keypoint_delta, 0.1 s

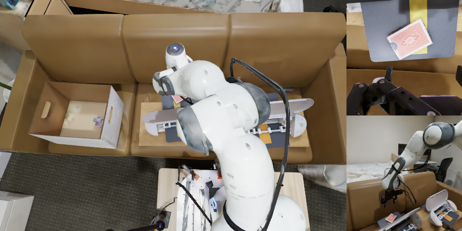R -20 993 448, 0 100 0, -100 0 -5, 88. Camera 1242, -4 96 26, 100 4 0

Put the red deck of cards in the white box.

R504529494500498461501500539
